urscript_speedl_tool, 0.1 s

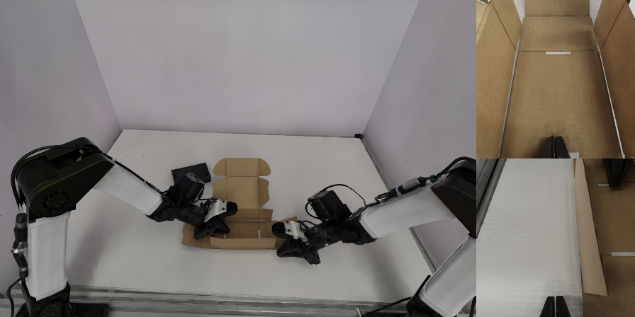R 130 646 345, -75 65 -4, -2 4 100, 0. L -29 659 424, 77 64 1, 1 1 -100, 0. Camera 675, 1 66 75, 100 -1 0

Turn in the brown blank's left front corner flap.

speedl(in_tool([0.022, 0.078, 0.010, -0.05, -0.01, 0.01]), a=5) # right
rq_move(255) # right
speedl(in_tool([0.000, 0.000, 0.000, 0.00, 0.00, 0.00]), a=5) # left
rq_move(255) # left
